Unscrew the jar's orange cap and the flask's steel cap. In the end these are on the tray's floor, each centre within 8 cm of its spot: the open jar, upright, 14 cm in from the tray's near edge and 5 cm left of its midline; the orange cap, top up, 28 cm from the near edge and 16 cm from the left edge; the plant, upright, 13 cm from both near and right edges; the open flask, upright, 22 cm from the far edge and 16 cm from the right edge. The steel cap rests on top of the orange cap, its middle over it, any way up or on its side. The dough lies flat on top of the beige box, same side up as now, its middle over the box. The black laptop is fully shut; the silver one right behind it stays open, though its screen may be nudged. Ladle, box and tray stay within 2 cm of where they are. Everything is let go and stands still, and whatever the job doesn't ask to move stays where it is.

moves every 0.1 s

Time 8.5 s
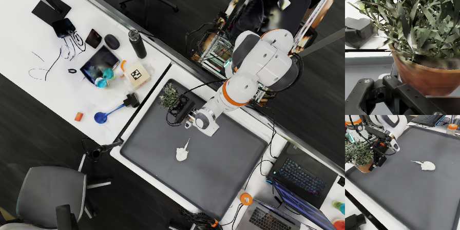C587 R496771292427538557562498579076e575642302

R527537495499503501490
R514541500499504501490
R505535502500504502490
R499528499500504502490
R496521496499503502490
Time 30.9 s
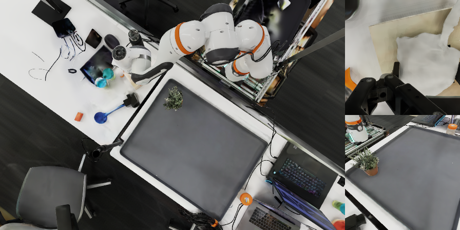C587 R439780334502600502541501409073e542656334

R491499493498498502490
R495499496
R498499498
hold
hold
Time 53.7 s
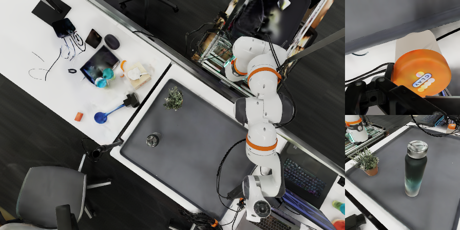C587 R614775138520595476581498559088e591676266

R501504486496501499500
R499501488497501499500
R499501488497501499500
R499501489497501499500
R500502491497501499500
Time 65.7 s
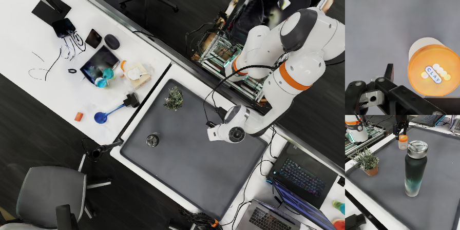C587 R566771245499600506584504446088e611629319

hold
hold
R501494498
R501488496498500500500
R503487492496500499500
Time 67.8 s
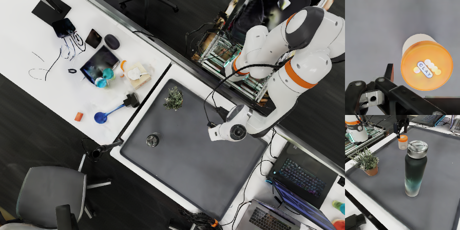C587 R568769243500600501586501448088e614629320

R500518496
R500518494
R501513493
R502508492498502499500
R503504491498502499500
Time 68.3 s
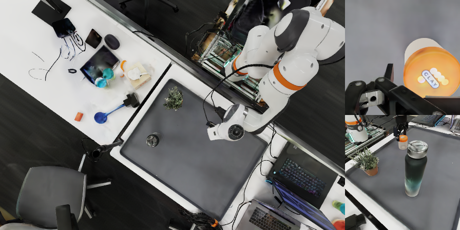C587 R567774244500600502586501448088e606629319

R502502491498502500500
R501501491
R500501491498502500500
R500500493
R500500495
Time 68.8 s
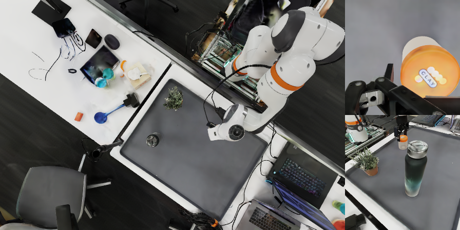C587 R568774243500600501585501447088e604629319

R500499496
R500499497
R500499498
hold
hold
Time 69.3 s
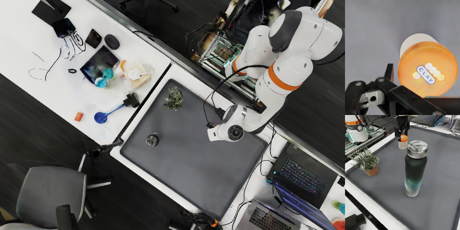C587 R568774242501600500585499447088e602629319

hold
hold
R500500501500500501465
R500500501500500501465
R500500501500500501468
R499500501500500501479
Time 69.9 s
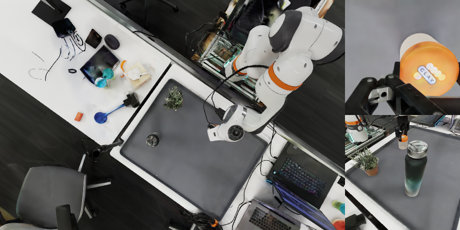C587 R568774241501600500585499447072e602629319

R500500502500500501481
R500500502500500501481
R500500502500500501481
hold
hold
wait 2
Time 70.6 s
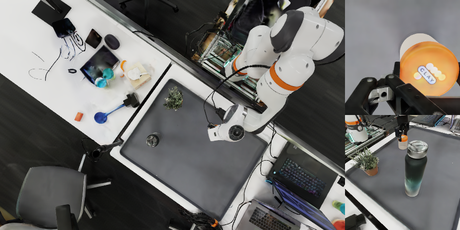C587 R568774242500600500585500447072e603629319

R499506501500496500490
R499512501500492499490
R499512501500473499490
R501512503501456497490
R503511505501440494490
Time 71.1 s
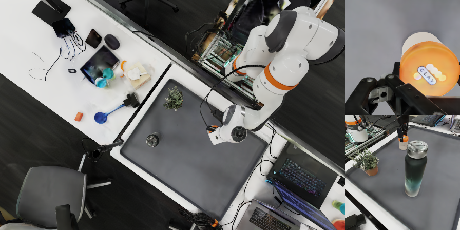C587 R566775240495600500596505472072e599629319

R506510506502429494490
R508509507503423494490
R508509508503421495490
R509507509503421494490
R509505510504422494490
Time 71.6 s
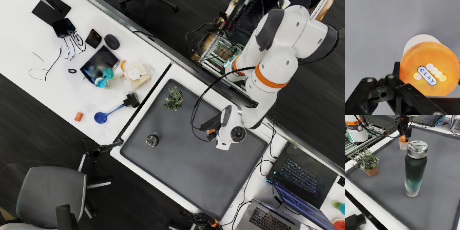C587 R565775240494600499579506561072e591629321

R509502511504425494490
R509499510504429493490
R509497510504437493490
R509496508504443493490
R508494506503453494490
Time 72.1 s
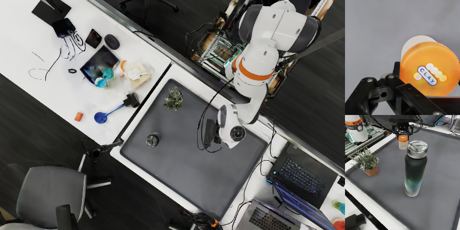C587 R566775241495600500509501600072e579631328

R506491504502461494490
R505486504501472495490
R502481503501481496490
R500478502500488497490
R497475499499493497490
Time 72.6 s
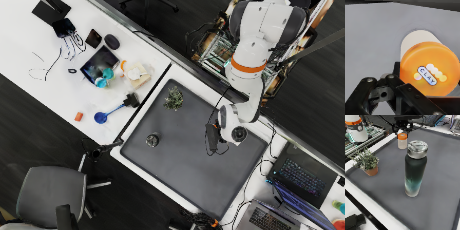C587 R569772243498600502481498598072e572633334

R494479498498496498490
R492483497498497498490
R491487496498498499490
R491489496498498499490
R491490496
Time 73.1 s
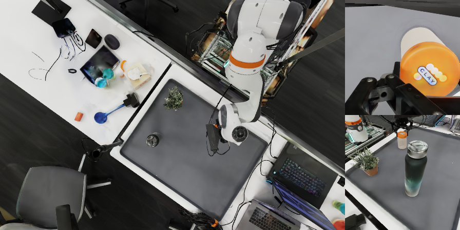C587 R569769243499600502479498598072e570634337

R491490496
R492490496
R494492497
R497495498
R499498499
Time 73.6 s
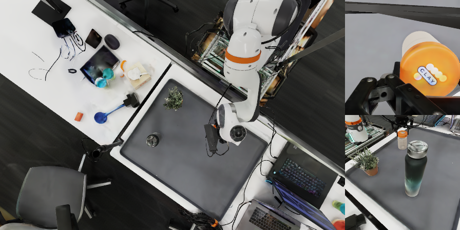C587 R567767243500600500478500598072e568635340

hold
hold
hold
hold
hold
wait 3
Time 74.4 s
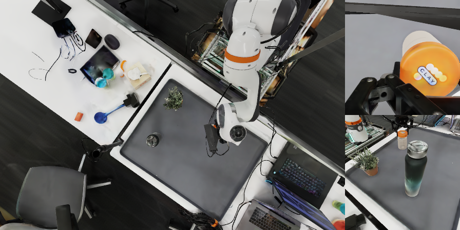C587 R567767243500600500478500598072e567635341

hold
hold
hold
R505498487500505500490
R509496475500509499490
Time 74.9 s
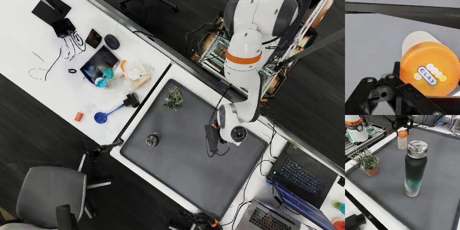C587 R568767242500600500478499598072e568635338

R517496452500520499490
R520497439500527500490
R515497445500524502490
R512500445499526504490
R507503455499525504490
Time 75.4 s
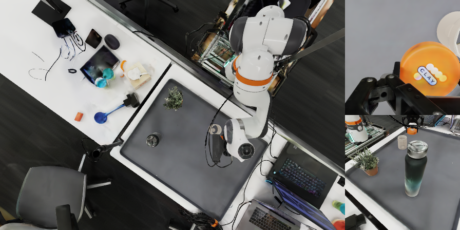C587 R576766224500600501503499600072e573635321

R511511447499533502490
R509511460499528500490
R515519450499535499490
R519528441500541498490
R522535436501545497490
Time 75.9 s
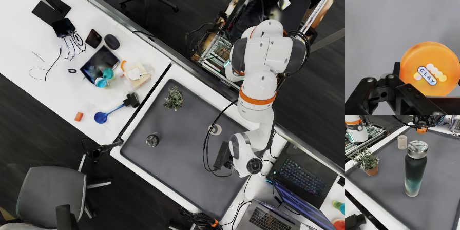C587 R582767204497600498543504590072e575640307

R524540437502544496490
R519549448503538496490
R512556458504532497490
R505558475504522498490
R500557488504514499490
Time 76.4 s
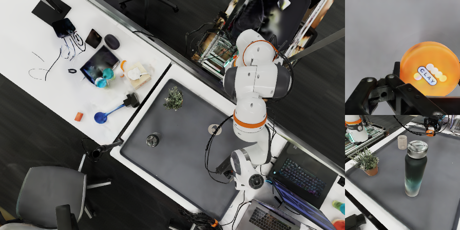C587 R590779186499600498574502567072e572653289

R498548497504508499490
R497539501503505500490
R497532502502504500490
R498529503501503500490
R499524503501503500490
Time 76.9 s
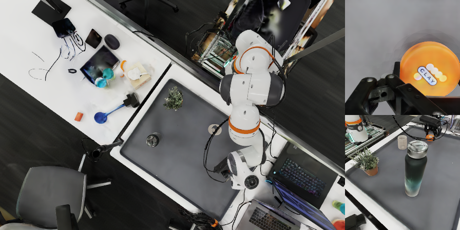C587 R589787185500600500576500565072e571659284

R499521503
R499519504
R499518504
R500518505
R500518505
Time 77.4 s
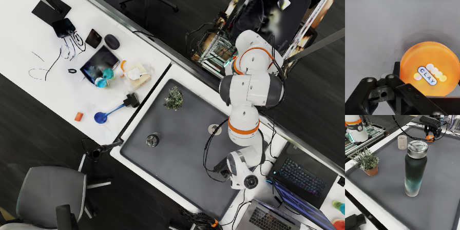C587 R589789185499600500577501564072e571660284

R500516504
R501511503
R500505501
hold
hold
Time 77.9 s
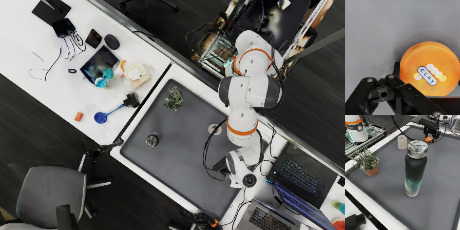C587 R589792186500600501577500563072e570661283

R500501500500500500516
R500501500500500500516
R500501500500500500516
R500500500500500500509
hold
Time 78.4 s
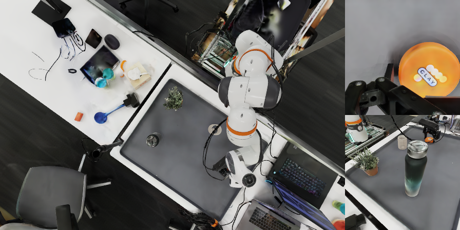C587 R589792186500600500578500563088e570661283

R499498500
R500498500
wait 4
R499486501
R499474501
R495454506500503500500
R490438513501506500500
R477434528503514500500
R466438542504519500500
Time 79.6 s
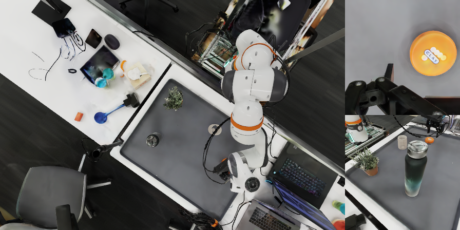C587 R585777183500600497583502556088e572654289

R454447556504526500500
R447454565504532500500
R443458571504536500500
R442459573503538500500
R443458570503539500500
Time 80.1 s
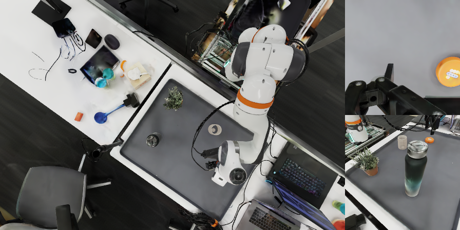C587 R562760199501600498598500518088e577639305

R443458567503539500500
R442458562503539500500
R440458558503540500500
R438458551503540500500
R437459545503540499500
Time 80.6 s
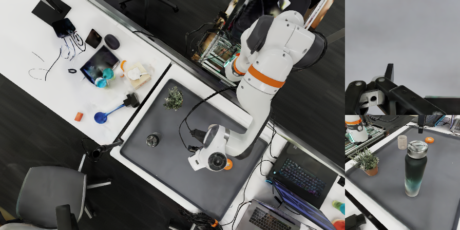C587 R535744217498600498594502467088e585632317

R436459536502540498500
R435458527501540496500
R433459519501540496500
R432461512500540495500
R430464505500539495500
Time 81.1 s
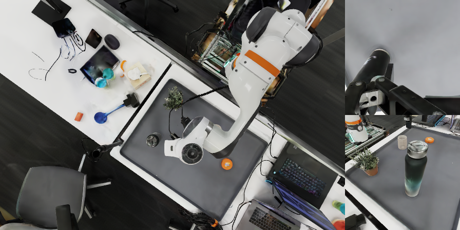C587 R507727226495600499566502425088e582632319

R426467502500538494500
R427470500501536494500
R429473499501534494500
R440478497501529495500
R449483495501525495500
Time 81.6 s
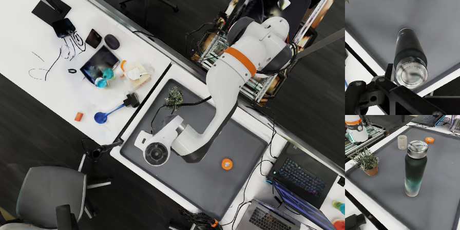C587 R480713228496600499527500404088e568639315

R464489494501518495500
R474493495501514495500
R486498496501508496500
R494502497502504496500
R500504499502501496500
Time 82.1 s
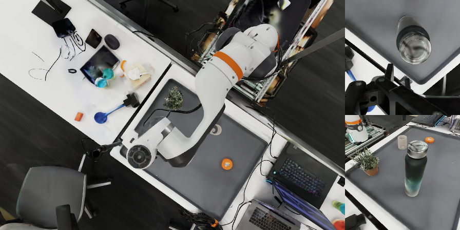C587 R471710226497600498512499401088e560646311

R503504500502500496500
R503504502502500496500
R503504503502500496500
R502504502502500497500
R501503501
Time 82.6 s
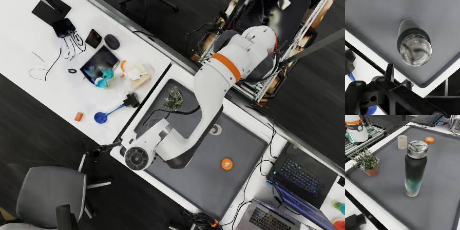C587 R472710227500600500512500401088e559647310

R501502500
hold
hold
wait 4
R501510503
R501520505
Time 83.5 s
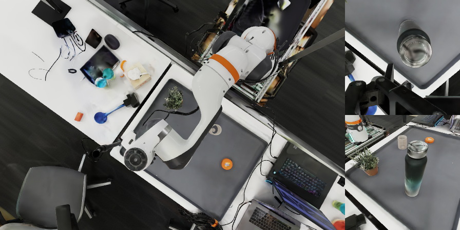C587 R472711227501600501512501401088e558648310

R501534507
R500544508
R499545507
R500541506
R500532504497500502500
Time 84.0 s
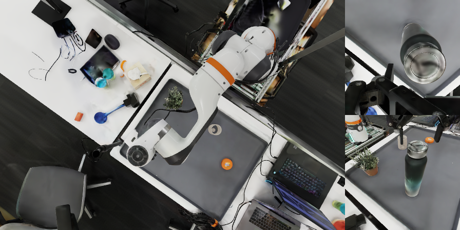C587 R472725228502600502512502401088e558648310

R500524502497500502500
R501515502497500502500
R501508502
R501504502
R501502502
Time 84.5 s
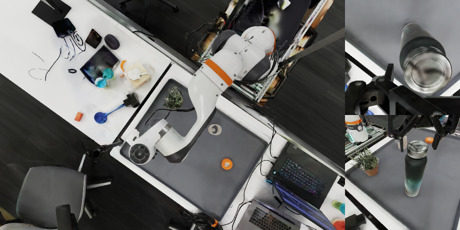C587 R472729228501600502512502401088e558648311

R501502502
R501502503
R502502503
R504501503
R505500501
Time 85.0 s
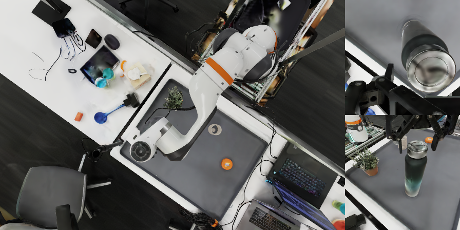C587 R471730229499600500511500401088e558647311

R504500500
R503500499
hold
hold
R499500498
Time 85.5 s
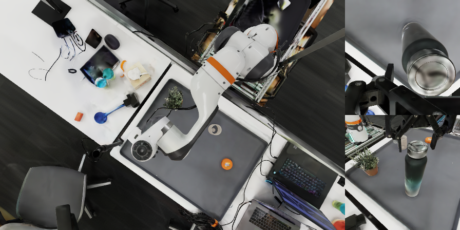C587 R472730229500600500511500401088e559646312

R499500498
R499500498
R499500498
R498500499
R498500499
R498500499
R498500499
R499500498
R499500498500499499460
R499500498500499499460
R498501499500500500460
R499501499500500499465
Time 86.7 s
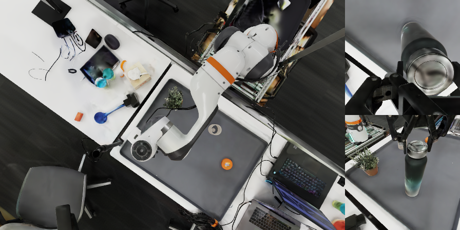C587 R472729229500600499512500401061e559646312

R499501500501500499475
R500501500501500500482
R500501500501500500482
R500501500501500500482
hold
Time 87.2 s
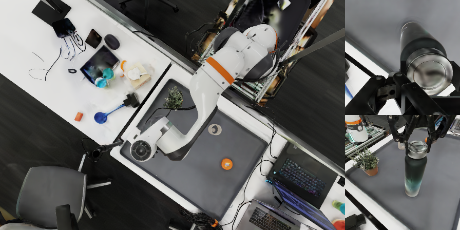C587 R472729229500600499512499401057e559647312

hold
hold
hold
R501506501501496500490
R500512501501492500490
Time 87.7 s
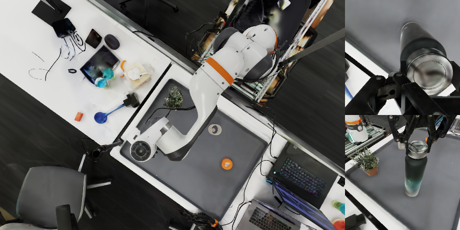C587 R472729229500600500514500401057e559647312

R500512501501473500490
R500512501501455500490
R500512501500439500490
R500512502500431500490
R500512502500426499490
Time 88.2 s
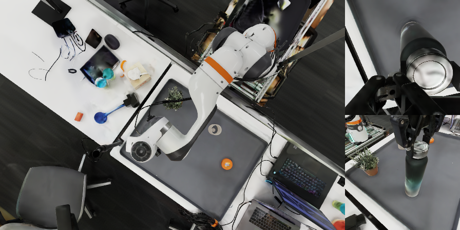C587 R472729228500600500570500428057e558647313

R500512502501424499490
R501512502501424500490
R501512503501424500490
R501510503501425499490
R501509503501425499490
